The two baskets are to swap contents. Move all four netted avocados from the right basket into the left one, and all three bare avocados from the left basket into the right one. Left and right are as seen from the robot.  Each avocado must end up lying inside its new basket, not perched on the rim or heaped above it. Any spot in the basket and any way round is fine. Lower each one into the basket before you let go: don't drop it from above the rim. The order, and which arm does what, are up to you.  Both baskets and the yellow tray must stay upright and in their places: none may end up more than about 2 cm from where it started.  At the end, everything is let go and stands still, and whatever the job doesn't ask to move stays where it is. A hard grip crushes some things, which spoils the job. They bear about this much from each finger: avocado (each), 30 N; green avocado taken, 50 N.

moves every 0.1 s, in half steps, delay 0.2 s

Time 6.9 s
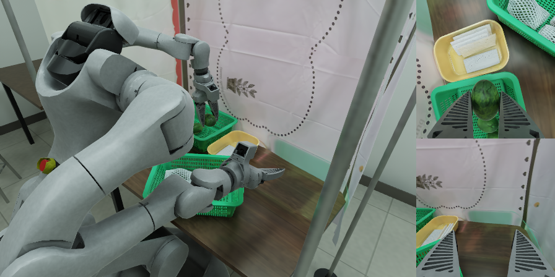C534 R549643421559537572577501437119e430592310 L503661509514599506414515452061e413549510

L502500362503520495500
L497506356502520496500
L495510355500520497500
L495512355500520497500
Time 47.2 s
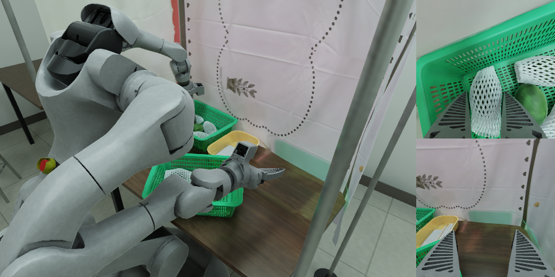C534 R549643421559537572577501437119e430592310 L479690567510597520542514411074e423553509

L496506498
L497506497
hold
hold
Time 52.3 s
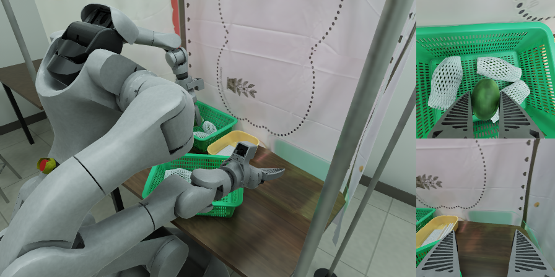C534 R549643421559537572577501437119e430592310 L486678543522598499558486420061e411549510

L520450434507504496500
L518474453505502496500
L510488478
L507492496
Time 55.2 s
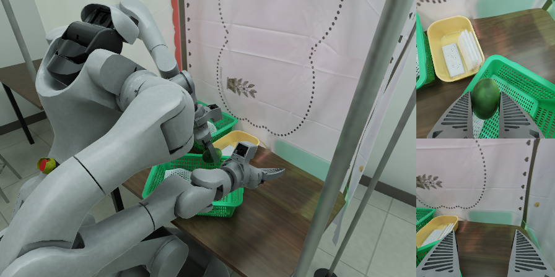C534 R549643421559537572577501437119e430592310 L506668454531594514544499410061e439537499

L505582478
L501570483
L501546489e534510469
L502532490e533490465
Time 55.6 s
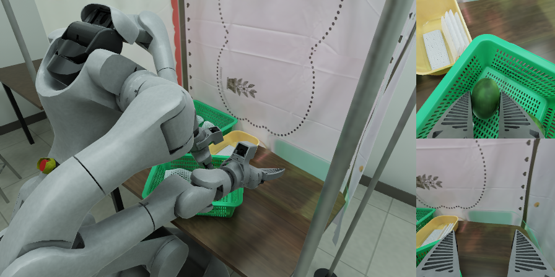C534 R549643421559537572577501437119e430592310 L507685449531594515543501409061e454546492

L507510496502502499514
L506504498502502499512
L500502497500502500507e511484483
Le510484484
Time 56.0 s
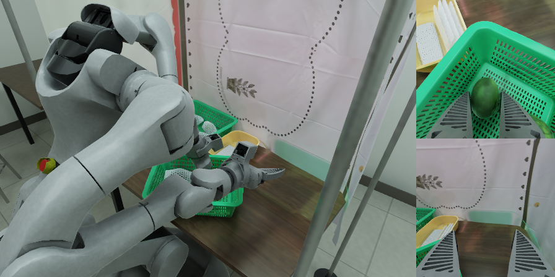C534 R549643421559537572577501437119e430592310 L507691448531594515542500409066e458548488

L506496498
L503500497
hold
L499500496
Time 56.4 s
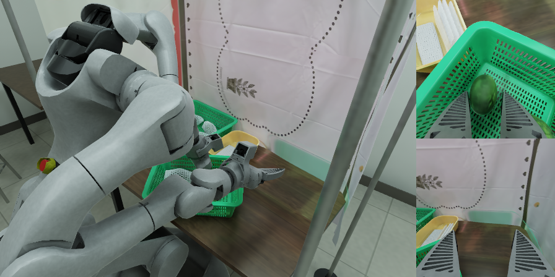C534 R549643421559537572577501437119e430592310 L507691448531594515542501409072e460546486

L499500496
hold
hold
hold
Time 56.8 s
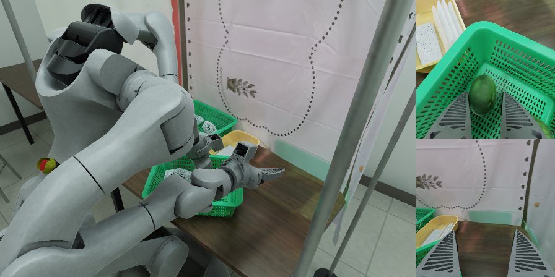C534 R549643421559537572577501437119e430592310 L507691448531594515542500409072e460546486

L497484500
L493470498
L483442499501502502500
L473422499501504504500e480406483
L447430508506518513505e477388472
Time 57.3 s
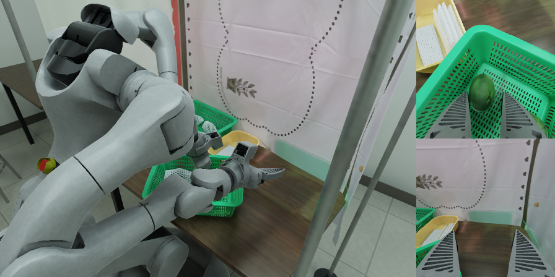C534 R549643421559537572577501437119e430592310 L507688447531594514541500409072e459544486

L432442518511532522505
L416466521510538528500
L413480524509542529500
L412488522507540530500
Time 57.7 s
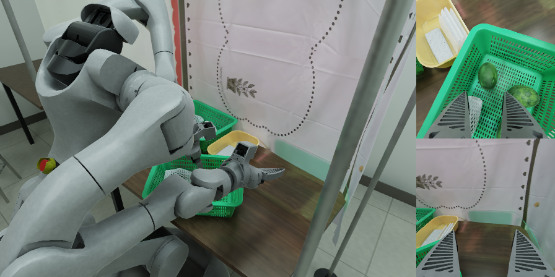C534 R549643421559537572577501437119e430592310 L494676447522597513526507404076e454525482

L420488520506538529500e494458471
L445492518504530520500e498470473
L463494515503522513500
L485496510501510507500
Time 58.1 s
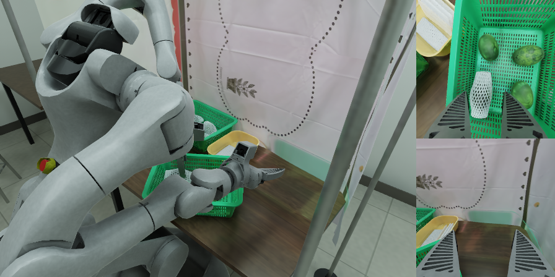C534 R549643421559537572577501437119e430592310 L476674450505599513497513401076e451516478

L497498505
L504500505
hold
hold
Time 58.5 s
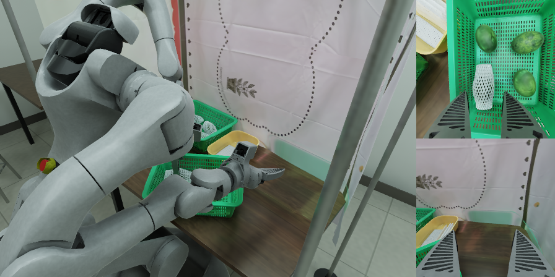C534 R549643421559537572577501437119e430592310 L473673451501599513489513401076e451514476

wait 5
L500516506
L499532511
L498550507
L500560503
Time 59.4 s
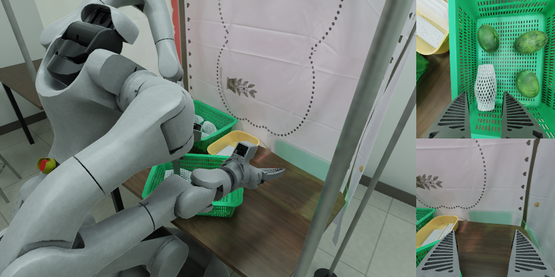C534 R549643421559537572577501437119e430592310 L473675453501599514489514402076e452516476

L499560493
L498554488
L497544487
L498536488
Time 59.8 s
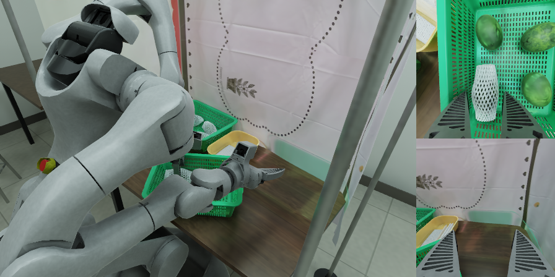C534 R549643421559537572577501437119e430592310 L473684454501599514489514402076e457523478

L499526490500502500495
L499520490500502500495
L499512493499500498495
L499506496499498498495e506500492
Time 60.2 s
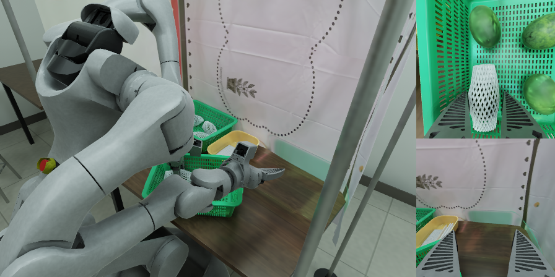C534 R549643421559537572577501437119e430592310 L473692453501599514489514402073e460530478

L499502496500498500495e505496491
L499500496500500500495
L499500496500500500495
L499500496500500500495
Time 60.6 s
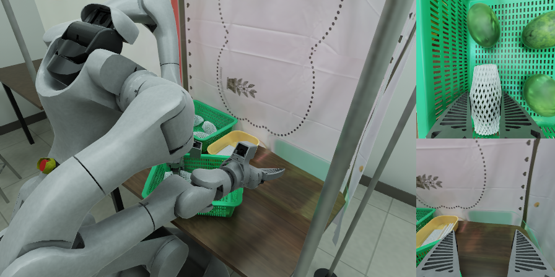C534 R549643421559537572577501437119e430592310 L473693453502599514489514402067e462531477

L500500497500500500495
L500498497500500500508
L499484498
L499468498
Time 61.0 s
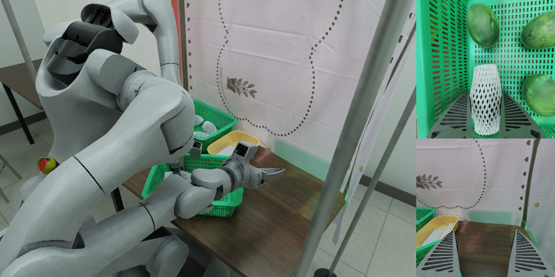C534 R549643421559537572577501437119e430592310 L473693452502599514488514402066e461530476

L501438504
L500416506
L503394519500498500500
L503380529
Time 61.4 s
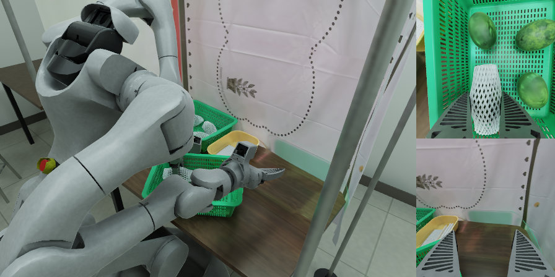C534 R549643421559537572577501437119e430592310 L473684451502599513489513402067e457523476

L506398563499496498500
L508420590499494498500e399448535
L510454586500492497500e426480539
L510480565499494498500
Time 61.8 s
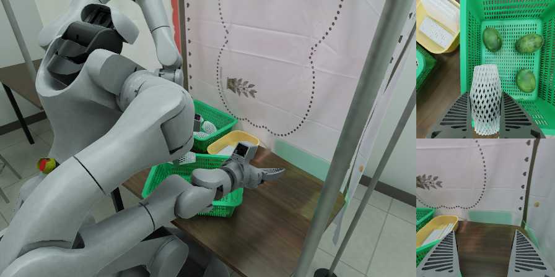C534 R549643421559537572577501437119e430592310 L472665458501599512490512401067e443507477

L504494533
L503496516
L500498506
L501498507
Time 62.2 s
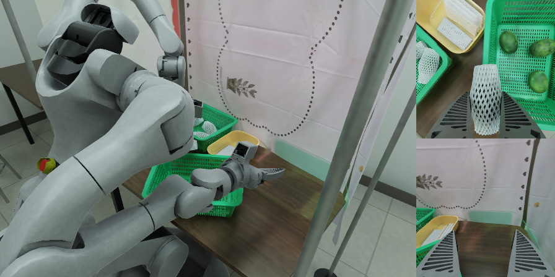C534 R549643421559537572577501437119e430592310 L474661468501599511494511401067e434505482

L500498506
L500500506
L501500504
hold
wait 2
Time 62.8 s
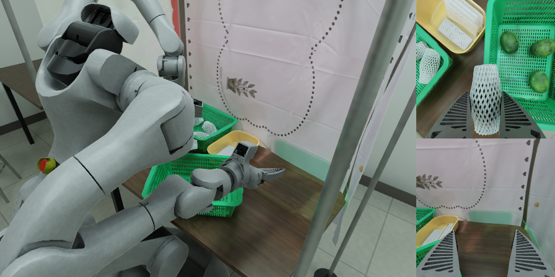C534 R549643421559537572577501437119e430592310 L474661469501599511494511401067e434505482

hold
L500500518499498498500
L501500538
L503500576497494500500
L504500604494490500500
L505500624494488500500
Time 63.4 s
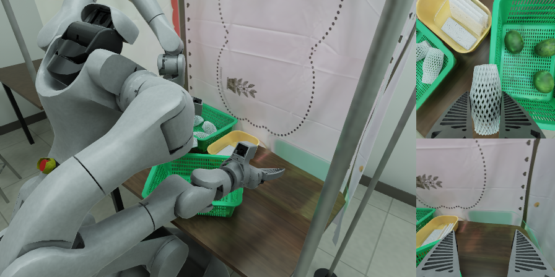C534 R549643421559537572577501437119e430592310 L474661475501599510494510401067e431506485

L503502628494488500500
L502506629494488500500e463544547
L500508628493486501500e473550546
L498512625492486499500
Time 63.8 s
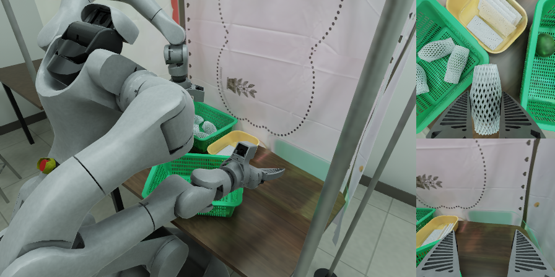C534 R549643421559537572577501437119e430592310 L475661500501600508500508400067e425510491

L498512628493486501500
L499522623493488501500
L502534624493488501500
L500566594493490501500
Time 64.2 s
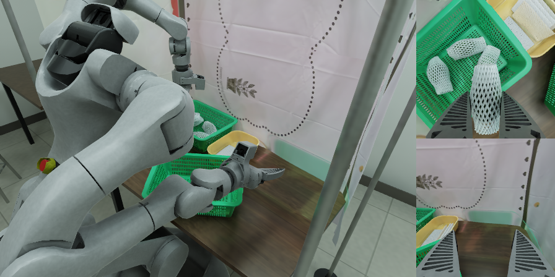C534 R549643421559537572577501437119e430592310 L475662527501600504509504400067e423519498

L502592571496494501500
L501602536e534590521
L500600516e521584519
L495588494
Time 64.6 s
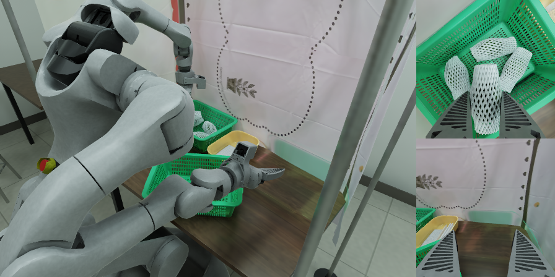C534 R549643421559537572577501437119e430592310 L476673546501600501514501401066e432532501

L495574494
L503548495
L505534496
L506518498499500498514
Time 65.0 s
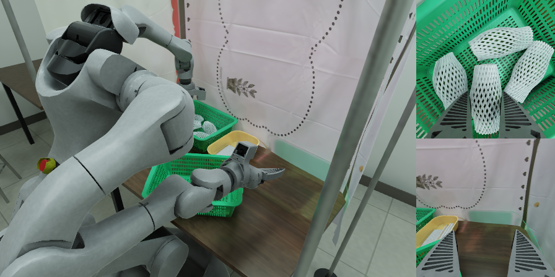C534 R549643421559537572577501437119e430592310 L475688547500600500514500401066e435544504

L506512498499500498512
L505506496500500500507
L502504496
L502504496
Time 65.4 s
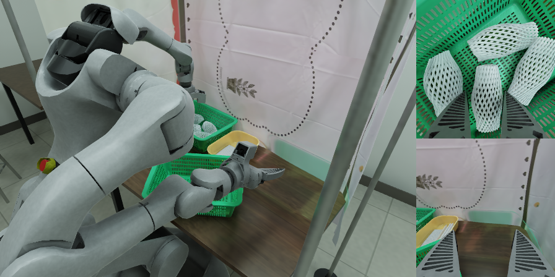C534 R549643421559537572577501437119e430592310 L475691547500600500515500401077e436547504

L502504496
L502502496
L503502497
hold
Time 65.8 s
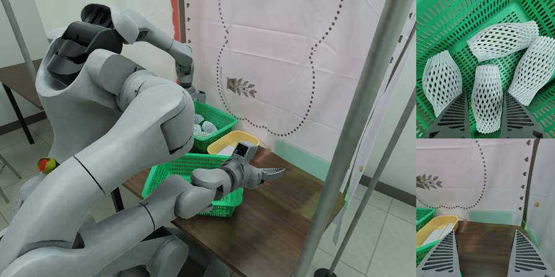C534 R549643421559537572577501437119e430592310 L475692547500600500514500401077e436547504

hold
L502484499
L502470499
L500440500
L500420503
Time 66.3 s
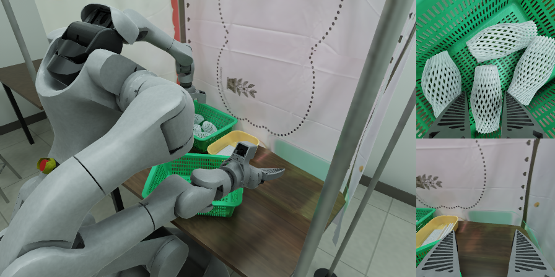C534 R549643421559537572577501437119e430592310 L476691547500600500514500401077e436546503

L504392505
L507374505e464428491
L524372506e480434485
L531382505
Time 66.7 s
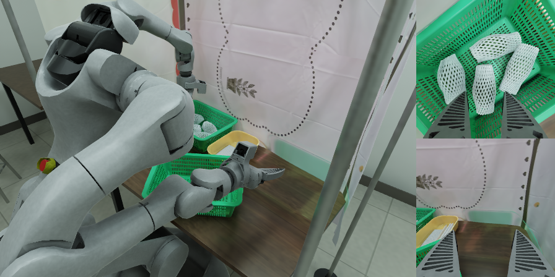C534 R549643421559537572577501437119e430592310 L476674546500600499514499401077e433536502

L534412506503500500516
L532434507504500499516
L515466506503500500509
L505484506
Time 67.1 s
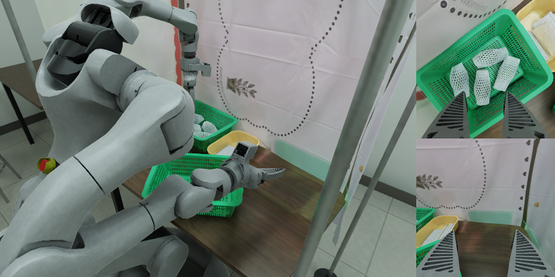C534 R549643421559537572577501437119e430592310 L482655545500600499515499401088e432527499

L498496507
L496496508
L496496508
L496496508
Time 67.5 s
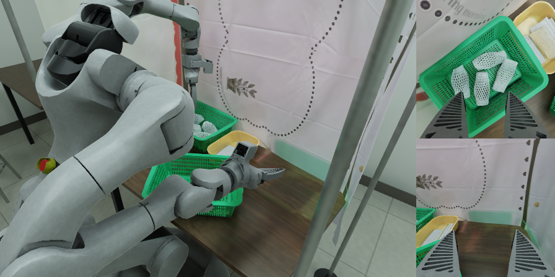C534 R549643421559537572577501437119e430592310 L484652545501600499515499401092e434525498

L497498505
hold
hold
hold
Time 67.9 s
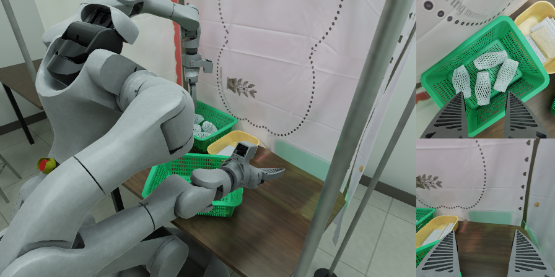C534 R549643421559537572577501437119e430592310 L483652545500600500515500401092e434525498

hold
hold
hold
hold
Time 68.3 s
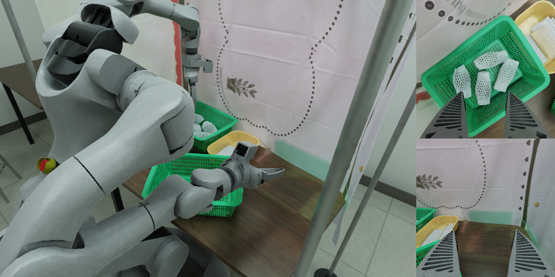C534 R549643421559537572577501437119e430592310 L483652546500600500515500401092e434525498

hold
hold
hold
hold
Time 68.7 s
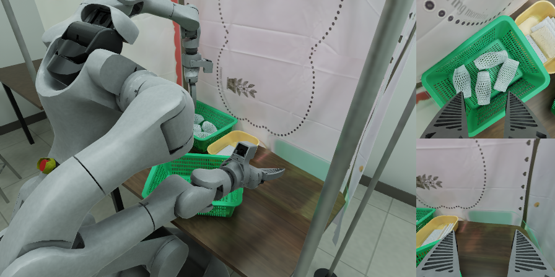C534 R549643421559537572577501437119e430592310 L483652546500600500515500401092e434525498

hold
hold
hold
hold
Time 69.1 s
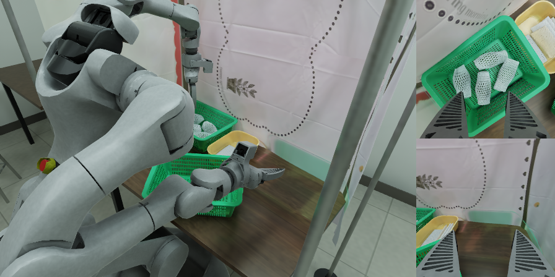C534 R549643421559537572577501437119e430592310 L483652546500600500515500401092e434525498

done
